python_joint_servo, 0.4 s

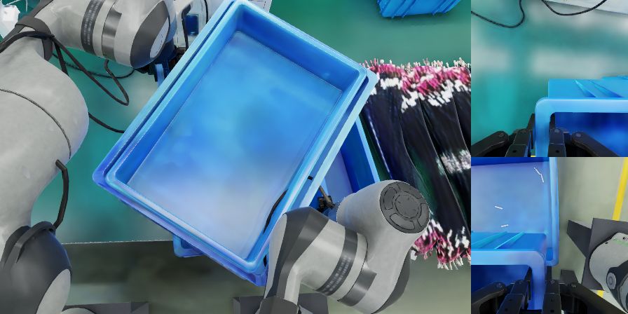R joints -30 -69 15 -174 15 104 55, 210 -300 342, -1 1 -100, -99 -11 1, 17. L joints -18 16 -2 -104 1 118 -28, 581 34 341, -1 0 -100, 11 -99 0, 18. Camera 142 -46 1167, 28 -10 -96, -4 -100 9
right.servo_j([-0.516, -1.205, 0.257, -3.038, 0.265, 1.821, 0.953])
right.gripper.move(0.017)
left.servo_j([-0.323, 0.275, -0.036, -1.814, 0.013, 2.063, -0.491])
left.gripper.move(0.018)

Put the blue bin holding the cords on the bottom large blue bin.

right.servo_j([-0.644, -1.041, 0.139, -2.976, 0.144, 1.938, 0.800])
right.gripper.move(0.000)
left.servo_j([-0.383, 0.321, -0.063, -1.735, 0.028, 2.046, -0.601])
left.gripper.move(0.000)
